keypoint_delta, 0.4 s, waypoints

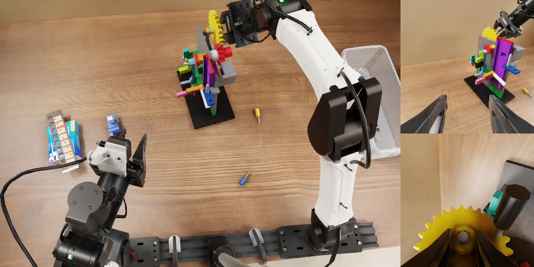R 54 689 564, -52 75 41, 23 59 -78, 25. L -144 645 248, 26 14 96, 97 0 -26, 44. Camera 891, -1 93 37, 100 1 0

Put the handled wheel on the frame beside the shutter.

R496498499505505496501496507 L500500500504500499496500501
